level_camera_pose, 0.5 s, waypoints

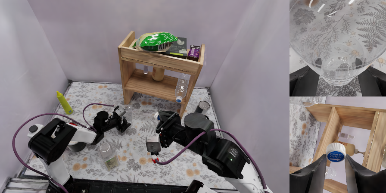R 73 480 314, -69 39 61, -22 -92 34, 29. L -85 797 495, 74 29 60, 63 0 -78, 54. Camera 866, 2 75 66, 100 -3 0
R518620329431539561478408534029 L479699374574529560563500422054

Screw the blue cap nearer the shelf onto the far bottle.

R518623328433550555441419502000 L479698375575527561563499422013
